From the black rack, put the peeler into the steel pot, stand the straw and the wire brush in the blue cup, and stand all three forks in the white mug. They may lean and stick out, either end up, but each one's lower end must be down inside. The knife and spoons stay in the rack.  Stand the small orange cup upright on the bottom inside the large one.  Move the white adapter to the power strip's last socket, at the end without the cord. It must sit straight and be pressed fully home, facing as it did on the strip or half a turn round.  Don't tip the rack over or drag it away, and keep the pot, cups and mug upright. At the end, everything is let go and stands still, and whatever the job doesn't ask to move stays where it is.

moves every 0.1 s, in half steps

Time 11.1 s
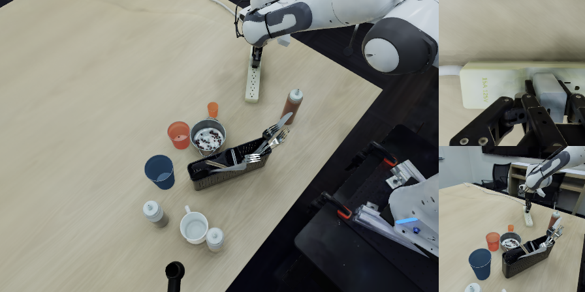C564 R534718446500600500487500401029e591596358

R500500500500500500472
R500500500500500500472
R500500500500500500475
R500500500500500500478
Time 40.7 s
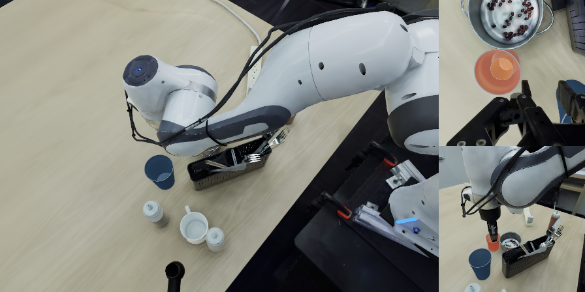C564 R468689347507599512512511401037e574581315

R571456419516478483500
R571460423514480486500
R569466433512482486500
R567470445510484488500
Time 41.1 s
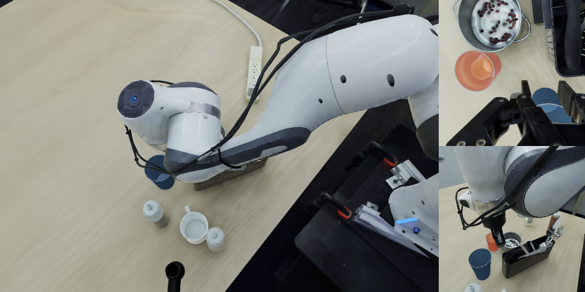C564 R473685336510598519523516404037e577576309

R557476465509490491500
R552484472507492491500
R549490476507492491500
R547492475507492493500
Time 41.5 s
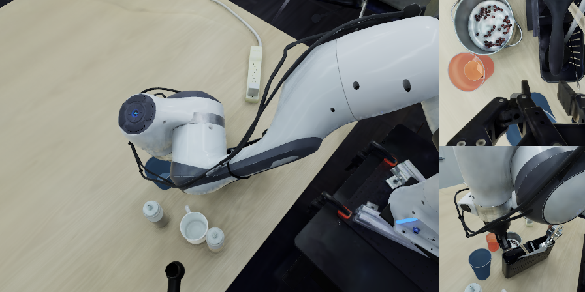C564 R476684332512597522528518406037e578573306

R545494475507492493500
R543492475505494493500
R541492476505494495500
R541490478505494495500
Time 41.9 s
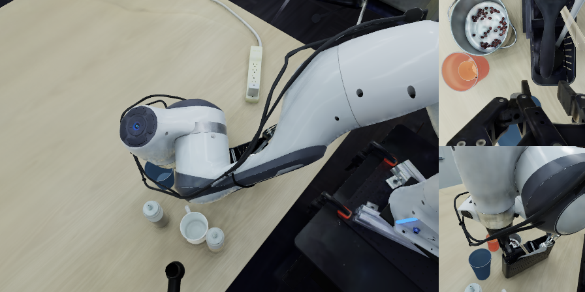C564 R477685329513596525531520407037e579573305

R539490478505494495500
R536490482503496495500
R535490489
R533488493
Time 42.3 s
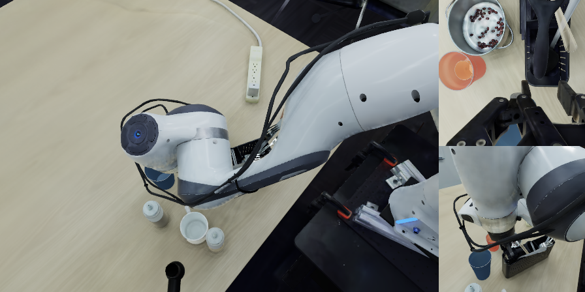C564 R478685327513596526533520408037e579572304

R532488495
R532488495
R532488495
R530490496
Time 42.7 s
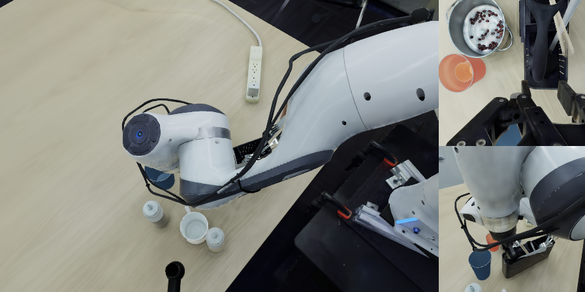C564 R480684327514596526533520408037e580571304

R524492496
R516498498
R506502501
R500504502
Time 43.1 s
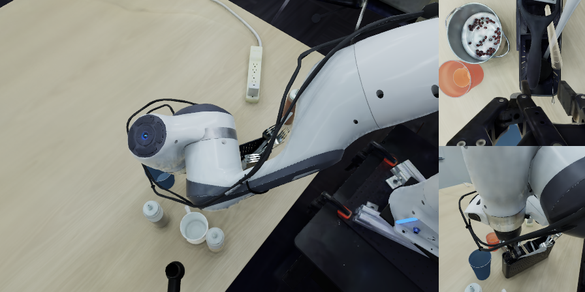C564 R483683326514595526533520408037e582569303

R494504503
R494502503
R492502503
R492502501
R492502501
R492502499
R492502499
R492502501
R492502501
R492502501
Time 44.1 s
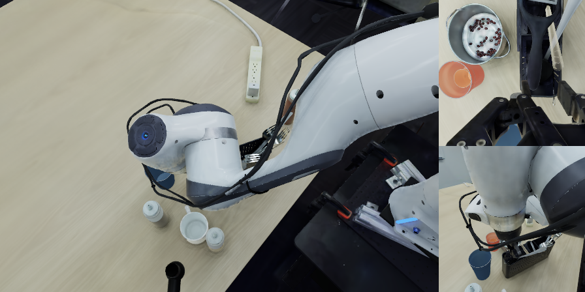C564 R483683326514595527533521408037e582569303

R494504501
R496504501
R498504500
hold
